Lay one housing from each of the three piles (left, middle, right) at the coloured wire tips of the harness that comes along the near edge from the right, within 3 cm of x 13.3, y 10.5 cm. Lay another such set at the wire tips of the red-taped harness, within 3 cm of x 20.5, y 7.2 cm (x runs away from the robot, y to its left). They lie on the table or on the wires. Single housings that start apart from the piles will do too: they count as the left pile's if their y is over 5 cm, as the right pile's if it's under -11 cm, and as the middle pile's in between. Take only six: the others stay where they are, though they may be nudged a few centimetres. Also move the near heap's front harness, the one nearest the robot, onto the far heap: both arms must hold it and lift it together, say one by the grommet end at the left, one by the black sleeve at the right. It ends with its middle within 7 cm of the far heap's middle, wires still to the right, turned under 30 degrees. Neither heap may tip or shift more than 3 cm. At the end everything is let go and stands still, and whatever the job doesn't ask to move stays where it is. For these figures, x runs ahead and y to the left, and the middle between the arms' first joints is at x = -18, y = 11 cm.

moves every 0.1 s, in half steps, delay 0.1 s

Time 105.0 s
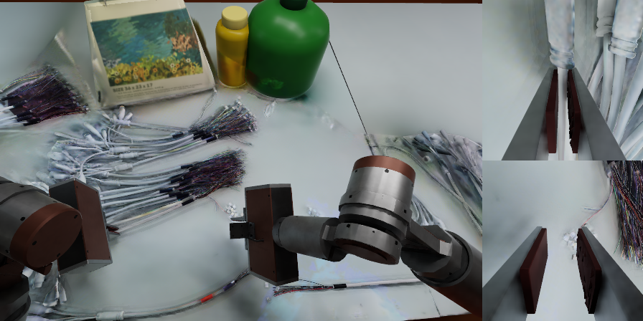C560 R501629288448580529486458590019e614596246 L437640282504599513461489591006e422611207

R449496532524468522500e521516486 L500494500502500494495
R449498532524468522500e513516485
R450500530524468522500
R447504532523470520500
R444510528519472519500
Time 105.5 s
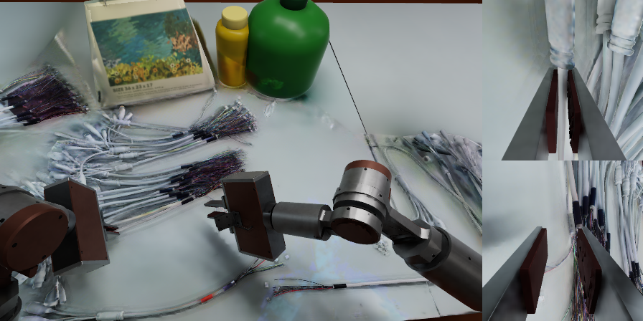C560 R488629296427563527472437572019e617598245 L437640282506599514461490591005e422612206

R452512522511486511500e463506485
R459516515e448510476
R476514504 Le512502499
R494504500 Le512502497
hold
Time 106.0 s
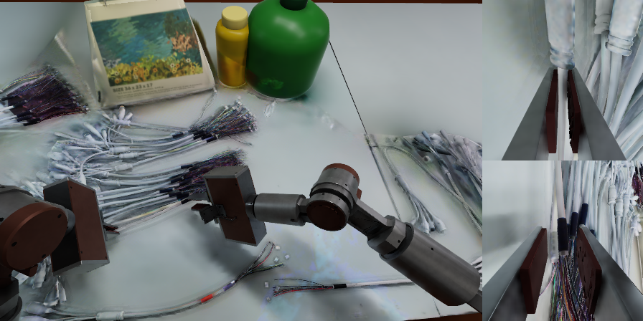C560 R480633299423558525470432567019e612598243 L437640282506599514461489591005e423612206

hold
hold
R496508506
R489516511
R485518509
R481516507
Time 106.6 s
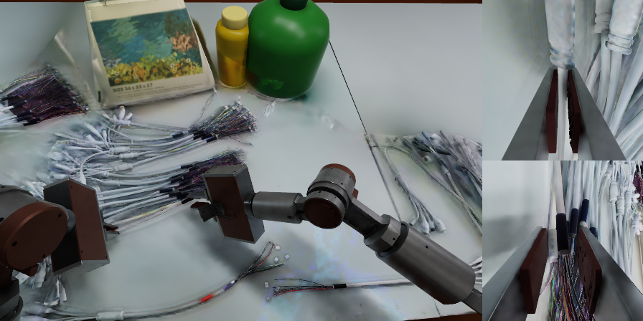C560 R479635301423558525471432567019e610598243 L437640282506599514461489591005e423612206

R484512505e473502488
R486508503e475504486
R492506501498500500481
R498502500498500500481
R500500500500500500491
